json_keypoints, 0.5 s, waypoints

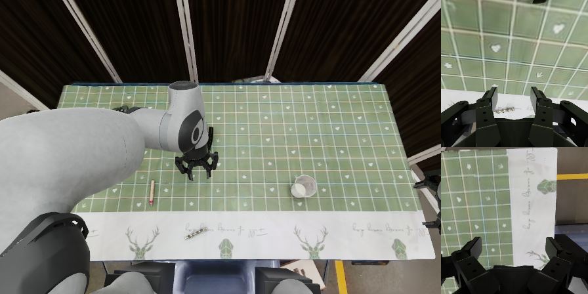R 280 -534 245, 0 0 -100, -100 1 0, 85. L 375 54 92, -44 -8 -90, 17 -99 0, 45. Camera 177 -26 860, 36 2 -93, 4 -100 0
{"right": {"points": [280.2, -533.7, 364.6, 332.9, -534.4, 244.7, 228.0, -533.2, 244.5]}, "left": {"points": [427.8, 63.2, 199.4, 380.8, 22.2, 91.9, 369.6, 86.1, 92.0]}}

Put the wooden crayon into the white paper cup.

{"right": {"points": [280.1, -533.7, 364.6, 332.8, -534.3, 244.7, 227.9, -533.1, 244.5]}, "left": {"points": [420.4, 237.1, 186.8, 377.8, 201.0, 75.8, 372.6, 265.8, 75.7]}}
